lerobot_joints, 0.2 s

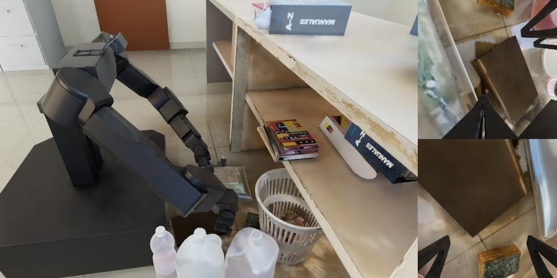R joints -51 26 104 -57 42 23 -27, 420 -160 -309, 1 37 -93, 39 85 35, 96. L joints 35 -23 -80 74 85 14 -29, 380 11 -276, 17 -56 -81, -34 -81 48, 0. Camera 252 -850 573, 12 82 -56, 99 -14 0
{"right_j1.pos": -51.5, "right_j2.pos": 26.2, "right_j3.pos": 103.5, "right_j4.pos": -57.2, "right_j5.pos": 41.8, "right_j6.pos": 23.0, "right_j7.pos": -26.7, "right_grip.pos": 96, "left_j1.pos": 34.6, "left_j2.pos": -22.6, "left_j3.pos": -80.3, "left_j4.pos": 73.5, "left_j5.pos": 84.8, "left_j6.pos": 14.3, "left_j7.pos": -28.5, "left_grip.pos": 0}

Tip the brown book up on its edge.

{"right_j1.pos": -51.5, "right_j2.pos": 26.2, "right_j3.pos": 103.5, "right_j4.pos": -57.2, "right_j5.pos": 41.8, "right_j6.pos": 23.0, "right_j7.pos": -26.7, "right_grip.pos": 97, "left_j1.pos": 32.5, "left_j2.pos": -19.1, "left_j3.pos": -79.5, "left_j4.pos": 70.3, "left_j5.pos": 87.0, "left_j6.pos": 18.1, "left_j7.pos": -28.5, "left_grip.pos": 0}
